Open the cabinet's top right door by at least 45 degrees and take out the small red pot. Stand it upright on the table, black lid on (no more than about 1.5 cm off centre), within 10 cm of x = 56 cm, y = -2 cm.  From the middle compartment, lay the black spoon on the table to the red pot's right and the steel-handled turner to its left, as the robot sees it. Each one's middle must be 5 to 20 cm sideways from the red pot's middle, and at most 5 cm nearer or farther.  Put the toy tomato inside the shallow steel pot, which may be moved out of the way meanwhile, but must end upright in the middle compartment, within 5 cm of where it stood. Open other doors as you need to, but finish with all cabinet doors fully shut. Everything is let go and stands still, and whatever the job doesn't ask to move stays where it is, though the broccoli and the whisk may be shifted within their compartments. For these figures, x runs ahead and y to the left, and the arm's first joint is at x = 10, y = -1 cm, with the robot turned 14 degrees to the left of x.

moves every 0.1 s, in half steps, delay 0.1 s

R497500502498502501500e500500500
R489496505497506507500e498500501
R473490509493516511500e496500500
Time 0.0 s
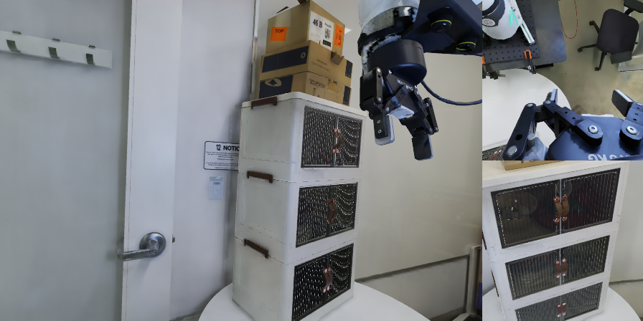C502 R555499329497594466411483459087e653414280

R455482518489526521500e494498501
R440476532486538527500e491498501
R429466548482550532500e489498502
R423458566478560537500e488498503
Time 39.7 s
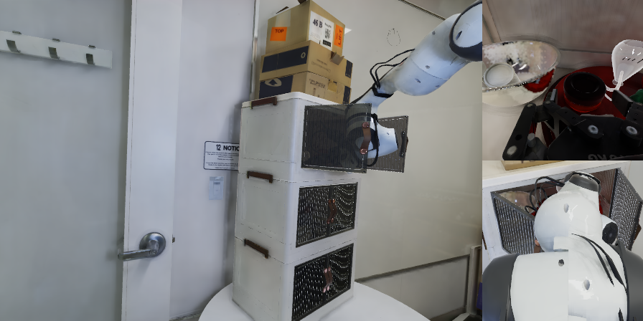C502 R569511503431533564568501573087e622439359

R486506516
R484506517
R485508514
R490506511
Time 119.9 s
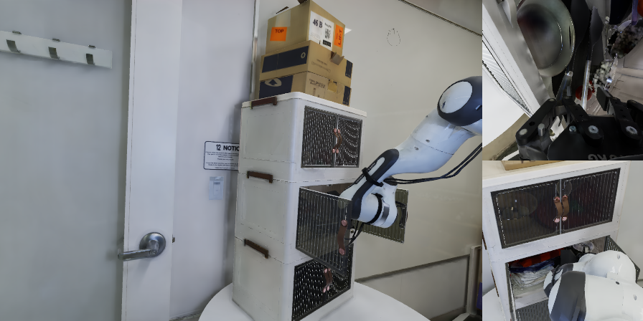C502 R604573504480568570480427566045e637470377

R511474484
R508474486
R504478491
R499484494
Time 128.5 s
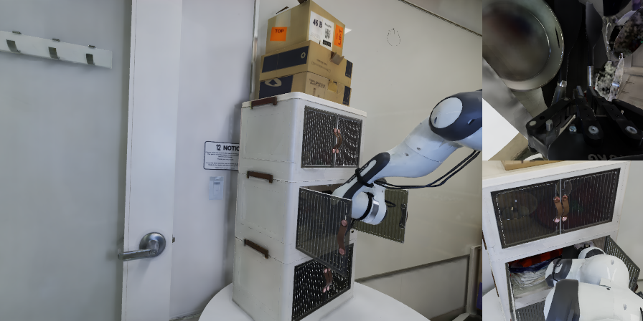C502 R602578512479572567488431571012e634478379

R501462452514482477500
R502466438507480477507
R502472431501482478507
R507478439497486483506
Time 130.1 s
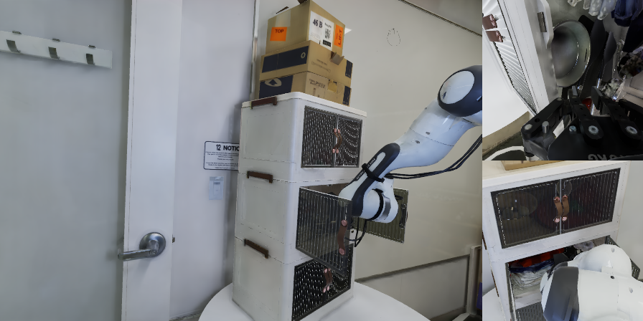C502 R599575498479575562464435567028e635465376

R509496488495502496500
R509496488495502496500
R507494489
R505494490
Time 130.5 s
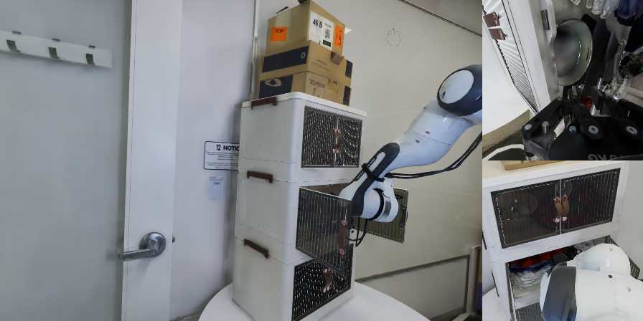C502 R599575498480576562463436567028e634464375

R502496492
R501500495
hold
hold
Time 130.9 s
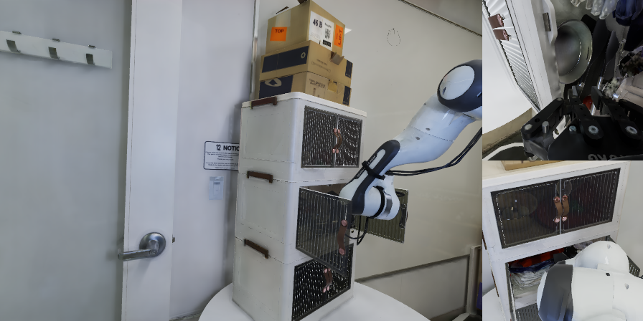C502 R600574496481577561463437568028e633462375

hold
R498500504
R498500504
R498500504
R498500504
R500500504
R500500504
R501506506493508507500
R502512508487516513500
R503516512481526519500
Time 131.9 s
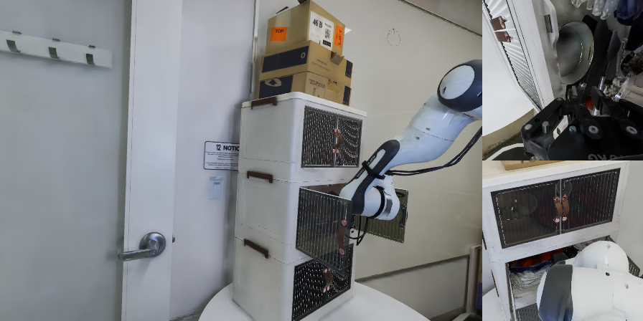C502 R600575496481578560466438571028e633462374

R502514518479530522500
R501514521480534524500
R502514522480536524500
R503516524481534523500
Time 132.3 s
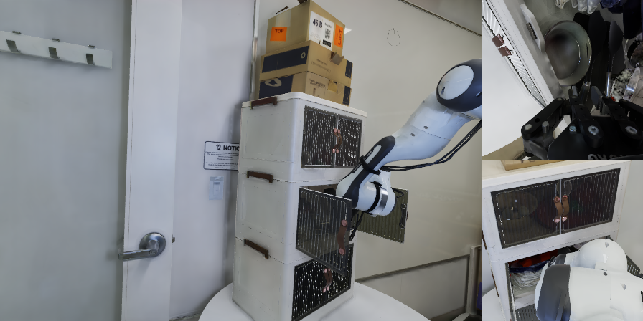C502 R601577496481582553485444581028e632462374

R501516525482532520500
R502518527484530519500
R502520527484530517500
R500520523490520511500
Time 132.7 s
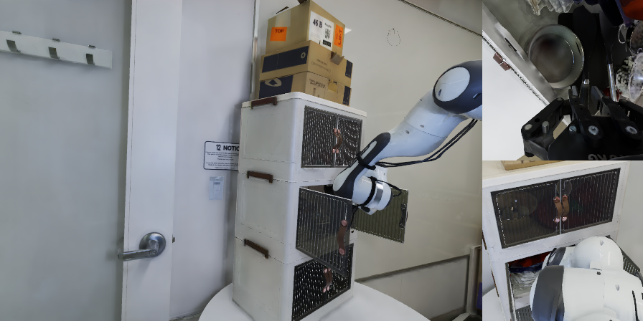C502 R602577498481586548505452588028e630462374

R499518522497512507500
R499518517499506503500
R499518514
R501516513
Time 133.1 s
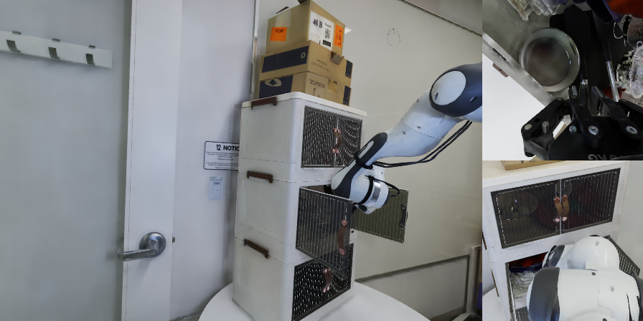C502 R602578499481586547512455589028e629464375

R501514513
R500512512
R501508509
R500504504
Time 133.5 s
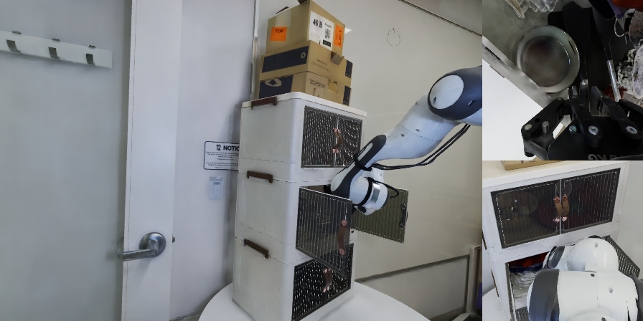C502 R602579500481586547513455588028e628465375

hold
hold
hold
hold
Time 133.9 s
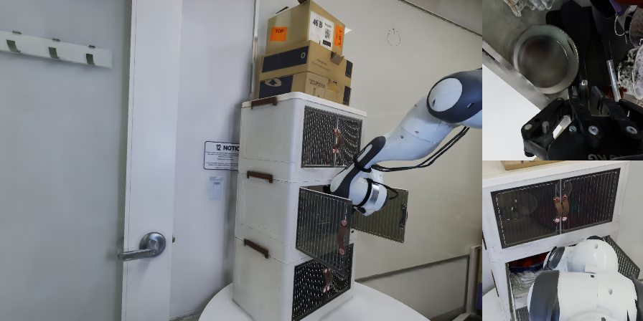C502 R602580501481586547513455588028e628466376

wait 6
R501498497500500500472
R501498497500500500472
R501498497500500500474
R501498497500500500485
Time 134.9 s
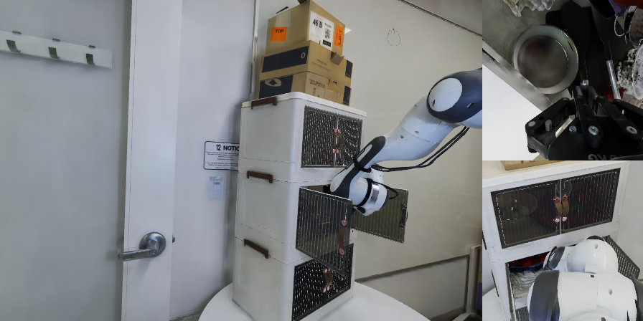C502 R602580501481586547513455588012e628466376

R501500497500500500491
R501500497500500500491
R501500497500500500491
hold
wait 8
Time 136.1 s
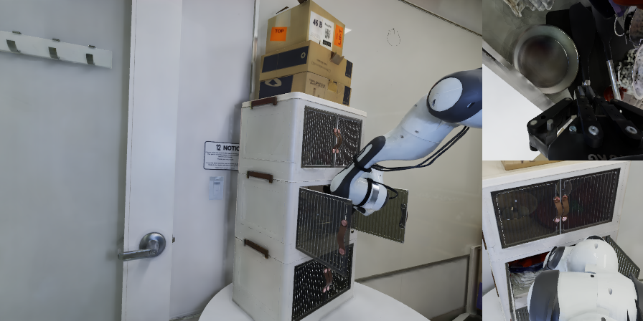C502 R602580501481586547513455588009e628466376

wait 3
R496498505502498499491
R494496509505496497491
R488492512510496496491
R486488516513496494491
R483486515516494492491
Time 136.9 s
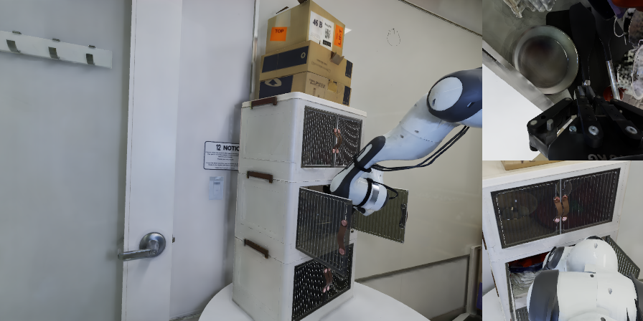C502 R602579501481586548513454588009e628466376

R485484514518494491491
R491488512514494492491
R496492509509496495491
R501494509504496495491
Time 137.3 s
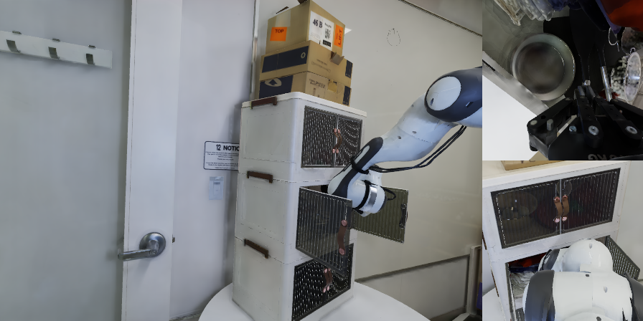C502 R599578501482583553511448585009e626466375

R502494511504496495491
R501494509504496495491
R499494510504496495491
R498496508
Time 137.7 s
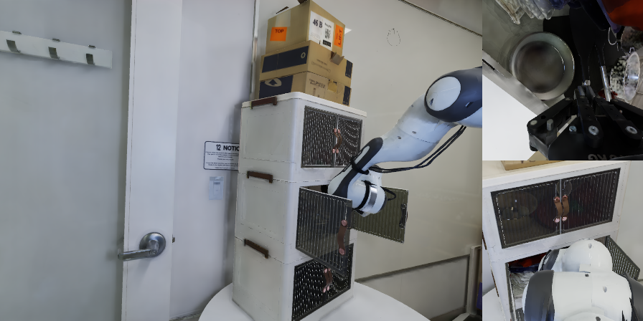C502 R600577502483583554510447584009e626466375

R497496507
R499498505
R499498505
R500500504
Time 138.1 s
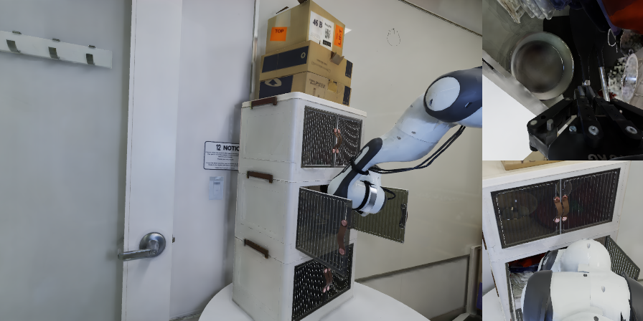C502 R600577502483582554508446584009e626466375

R500500504
R500500504
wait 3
R498504501
R498504501
R498504501
R498500501506502499491
R498496501513502494491
R499494498520504490491
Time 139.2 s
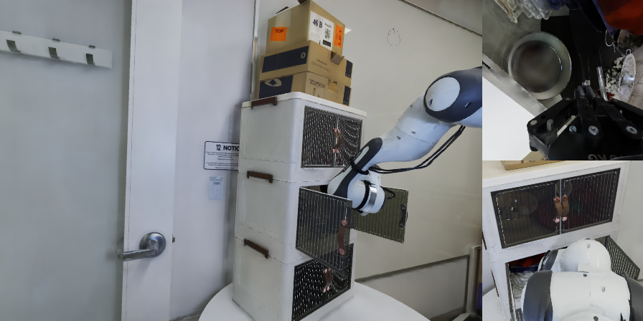C502 R600576503484581556508445583009e625466375

R498494492523504488491
R497496488523506488491
R501494486523508488491
R503490486522508489491
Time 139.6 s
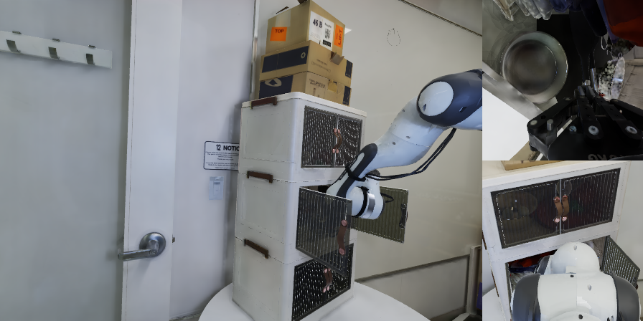C502 R599575504489575565504435576009e620468375

R505488485522508489491
R508488486523510491491
R509490485523510491491
R509492485523510491491
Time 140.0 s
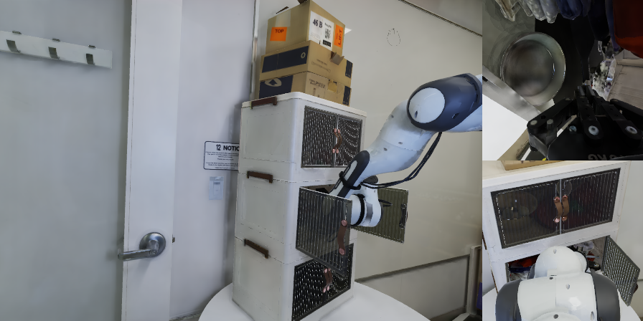C502 R598573503494568573500427568009e613470373

R509492485523510491491
R523492484519514493491
R533492482517518497491
R546490479513522499491
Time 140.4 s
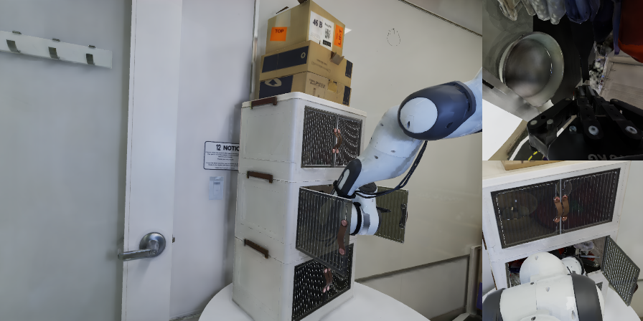C502 R598571503500560580499420560009e607473372

R551490476510526501491e460504480
R554492465505524504491
R552492454501524506491
R553496444498522508491e482462478
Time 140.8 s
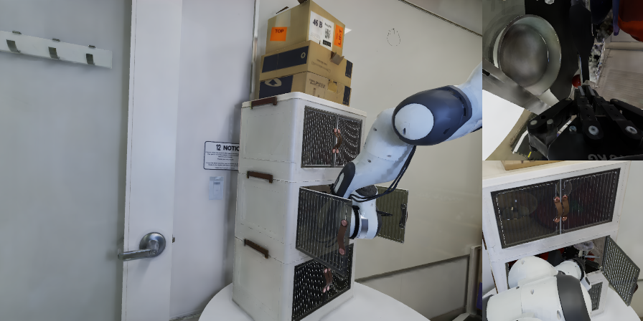C502 R604570501508556582504417556009e602474370

R556494435495524510491
R558488422489522516491
R556484412484520519491
R559478401476518526491
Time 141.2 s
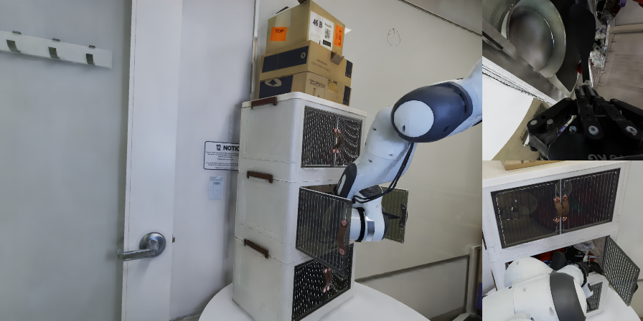C502 R610571496513558581512418556009e601471368

R555478391471516529491
R551474384469514533491e585358467
R546470383472514531491
R537470388475512527491
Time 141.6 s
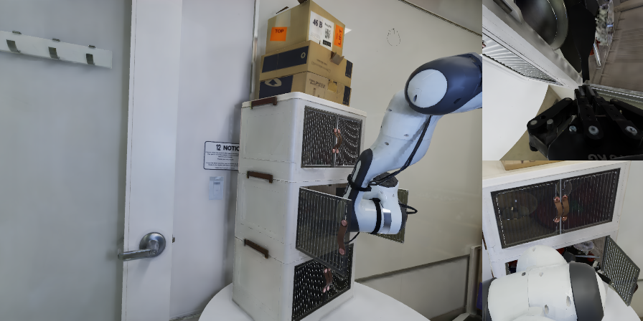C502 R619569486513566574526426562009e608459367

R525476396479510522491
R515480409482508520491
R509482422484508517491
R506484433486506516491
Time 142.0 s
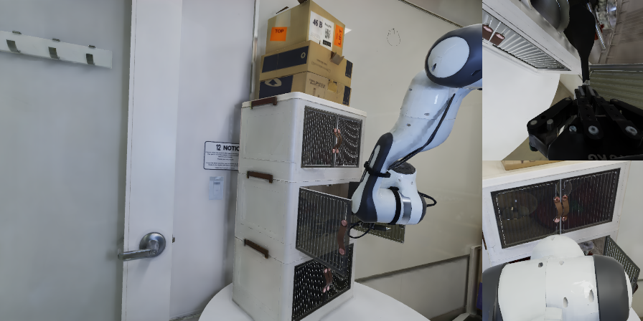C502 R625566476510573568535434566009e615447363

R504486441489504513491
R504488449491504512491
R506488452491504512491
R505488455492504510491
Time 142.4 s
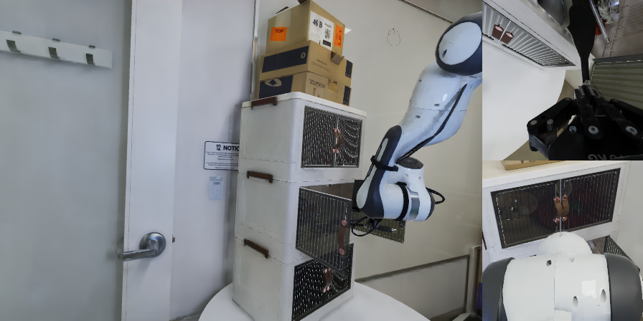C502 R626565471509576565539438568009e619443361

R503486456492504510491
R499486461492504510491
R497488464494502509491
R496490470495502508491
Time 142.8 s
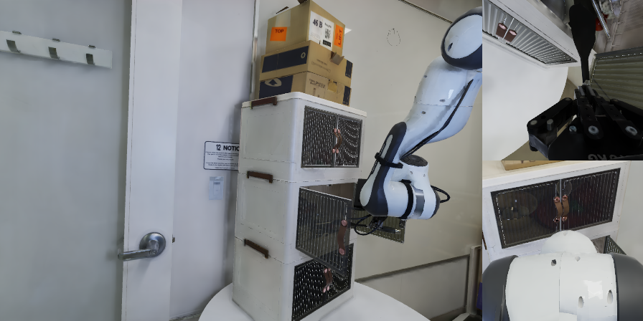C502 R628565469508577563541440568009e620441360

R496492474495502508491
R494492475495502508491
R495492477497500507491
R496492479
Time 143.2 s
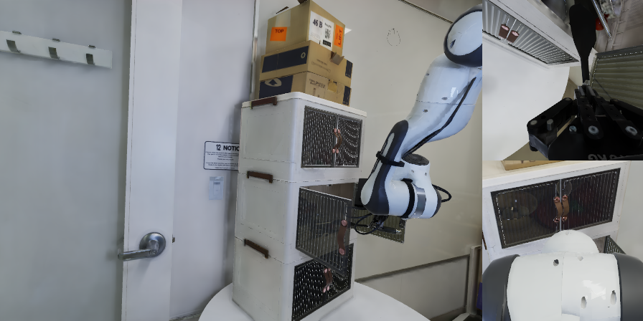C502 R628564467507578563543441568009e621440359

R500492484
R499496491
hold
hold
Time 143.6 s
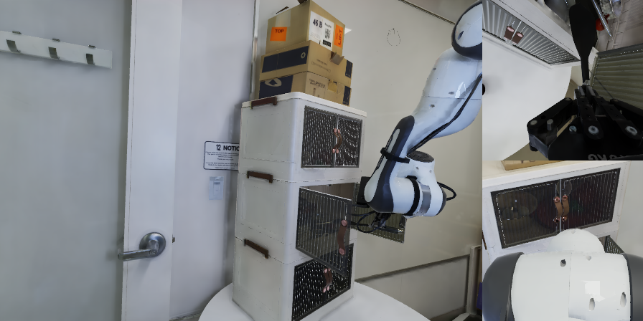C502 R627563465506578562544442569009e623438358

R499504503
R500504504
R500504504
R500504504
R500504504
R500504504
R500502504
R500502504
R515512479493508504491
R527520453489516509491
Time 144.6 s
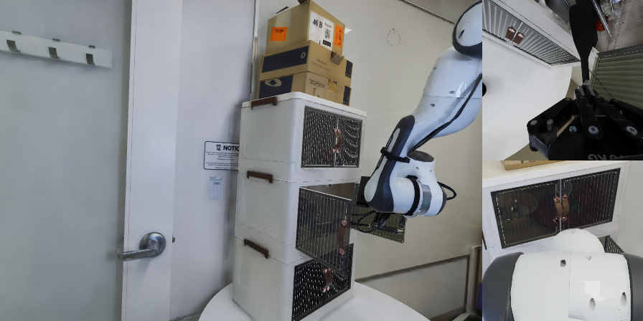C502 R627563464506579562544443569009e623437357

R539522437486520511491
R542530423484524512491
R538534416484526512491
R527530422487524513491
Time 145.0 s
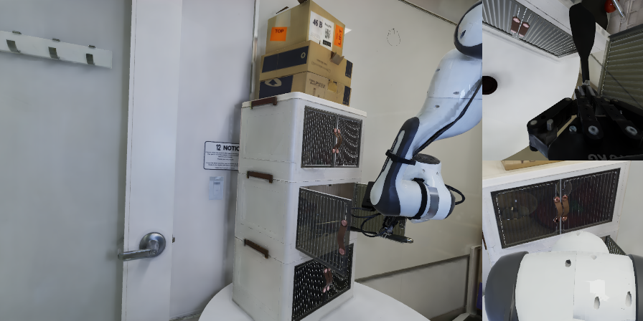C502 R633569457507583555553450568009e625437358

R518542430488522512491
R514554438488522512491
R515566444489522509491
R513580452488522507491
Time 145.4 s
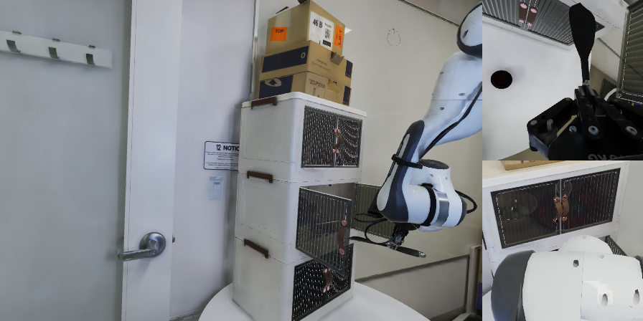C502 R636577448508587549563457565009e626438358

R512590458490522506491
R509594462491522505491
R506568480496516505491
R508568490499516503491
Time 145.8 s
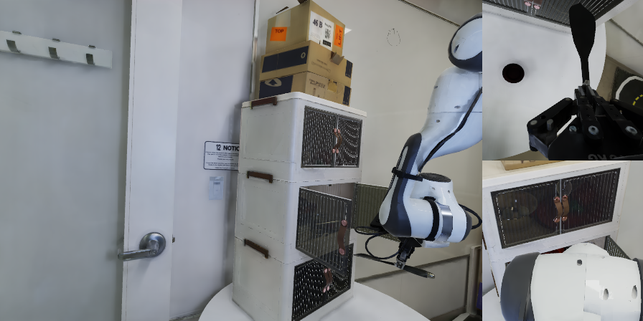C502 R637589439509591541570465562009e626443363

R509572495499518503491
R509584492499520503491
R508566498501516502491
R506572499501516502491
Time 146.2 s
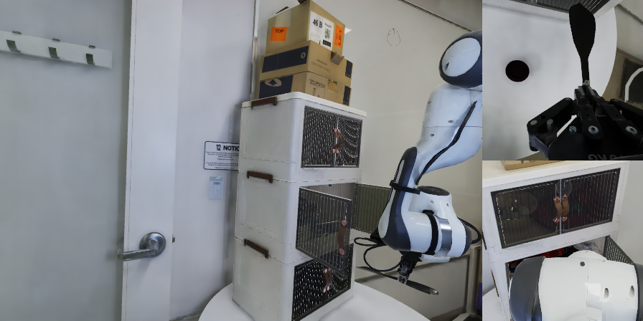C502 R637600436510592537575469558009e626450367

R506578499501516502491
R505588497499518503491
R505570501501514502491
R505576501502514499491e487574529
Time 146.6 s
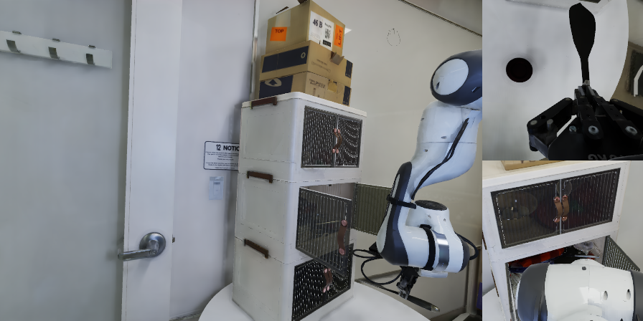C502 R637611433510594533579472554009e626458372

R505580501502516499491e485578526
R504592500500518500491
R504572502502514499491
R502578503503514498491
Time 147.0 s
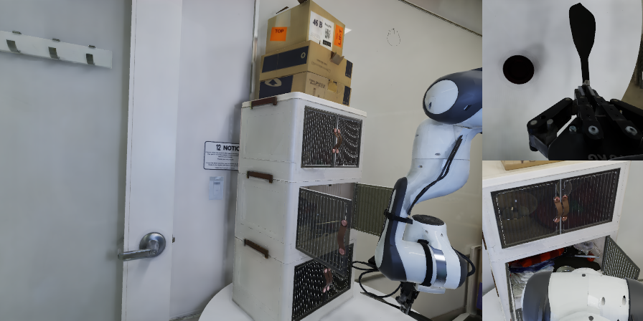C502 R638622431511595530583474549009e626467376

R502582503505516497491
R501570506505514497491
R502572508507516496491
R504568510509516495491
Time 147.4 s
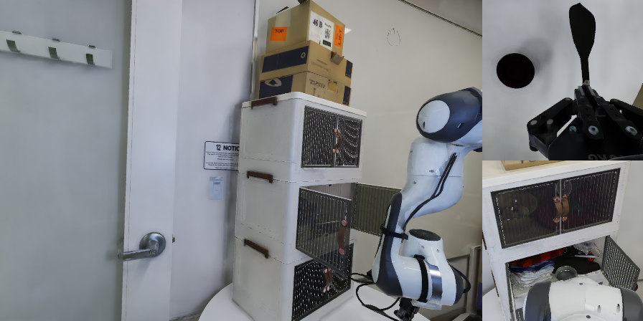C502 R638633430512595528587476544009e624477378

R506560510510514494491
R507554512510512494491
R509548511509510492491e463564497
R509540511507508493491e464554494
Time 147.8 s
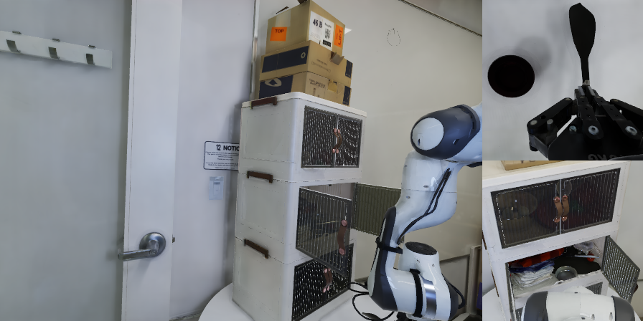C502 R637641430514595529589475538009e622486379

R510532513507504493491
R509526511507502493491
R509522511506500494491
R509520511506500494491
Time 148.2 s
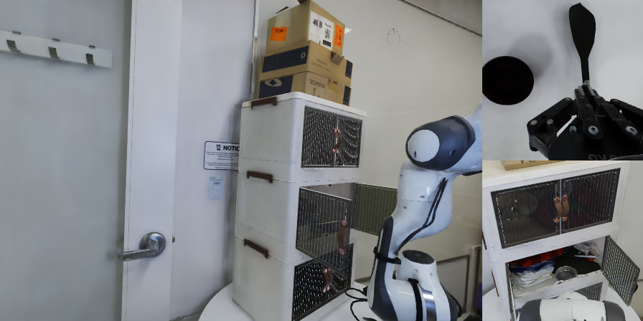C502 R637646430516594529590474535009e619491378

R509520511506498494491
R509520511504498495491
R510516508504498495491
R510512508504498495491
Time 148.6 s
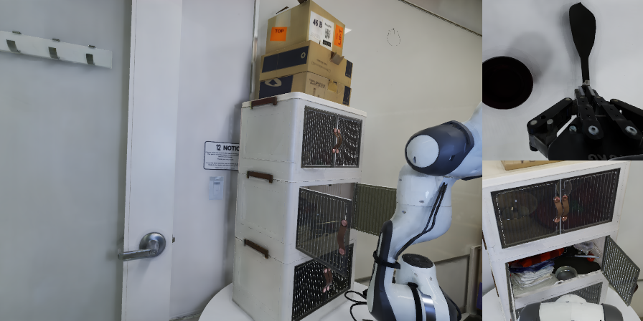C502 R637648430516594530590474535009e619493378

R509508506504498495491
R508508505504498495491
R508506505504498495491
R509506504504498495491
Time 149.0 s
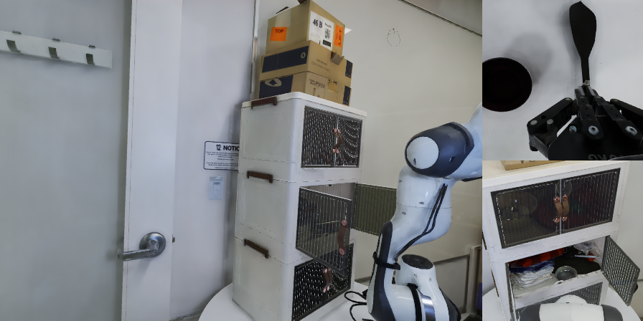C502 R638649431516594530590473535009e619494378

R507506503
R505504501
hold
hold
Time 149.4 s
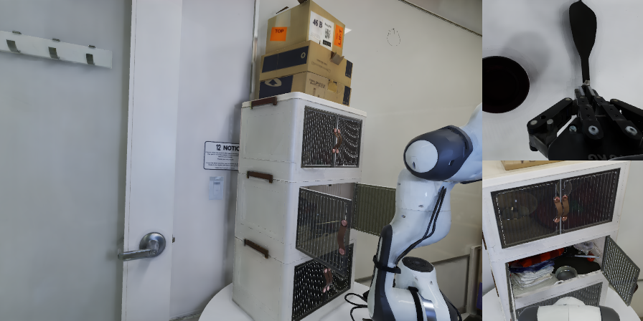C502 R638649431518593532589471535009e618496378

hold
hold
hold
R500500500500502500523
R500500500500502500523
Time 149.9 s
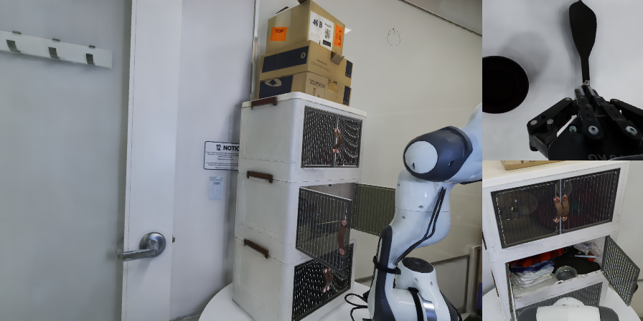C502 R638649431518593532589471535009e618496378

R500500500500500500523
R500500500498500501514
hold
hold
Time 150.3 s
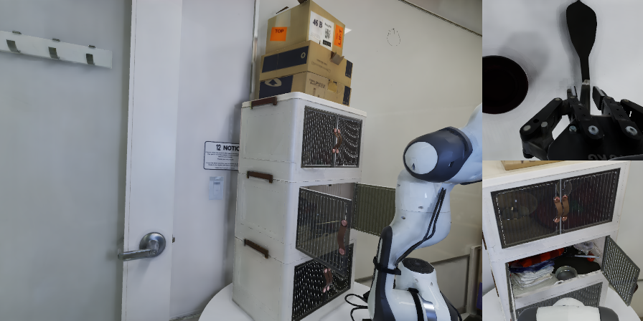C502 R639650431518593532589471535032e618496378

hold
hold
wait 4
R495472491500498500500
R491446485500494500500
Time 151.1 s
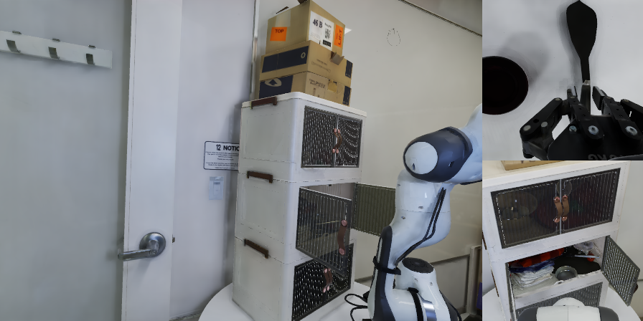C502 R639650431518593532589471535032e618496378

R488422477498492501500
R483404468498490501500
R484420470498490501500
R488442472498492501500
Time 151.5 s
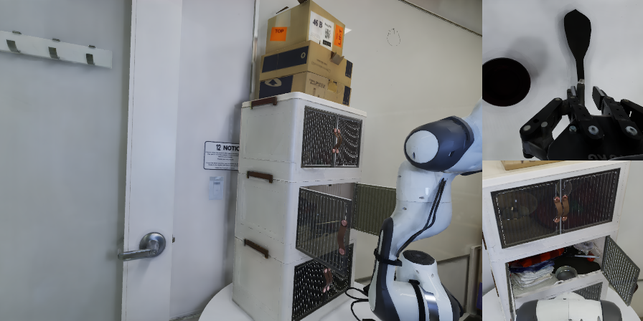C502 R638643431517593532589471536032e618490378

R493464476498494501500
R495480480
R494486483
R493488485
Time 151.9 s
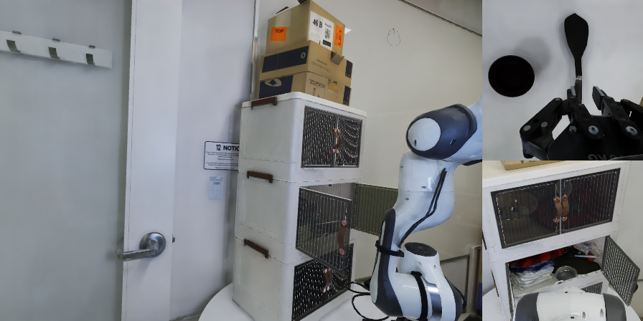C502 R637639429517593531588472537032e619484378

R494488490
R497490495
R499492498
R501496502
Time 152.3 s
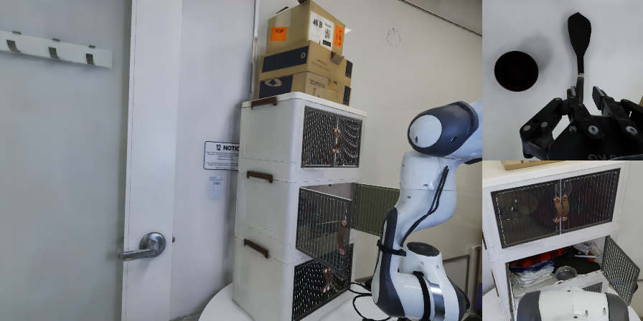C502 R636637427516593532588472539032e620483378

hold
hold
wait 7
R505458511498484497500
R511412522495470496500
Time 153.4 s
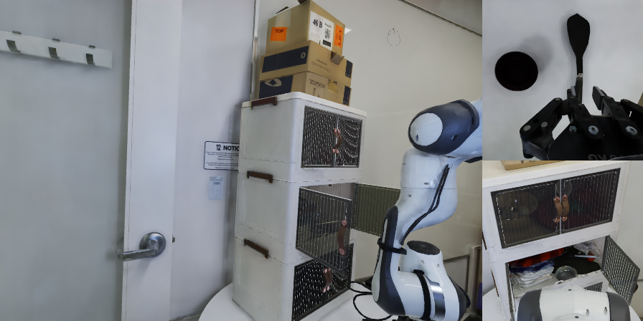C502 R636636428516593532587472540032e620481378

R517370532494458494495
R524340532491454494495
R520332532490452492495
R510332531494452490500
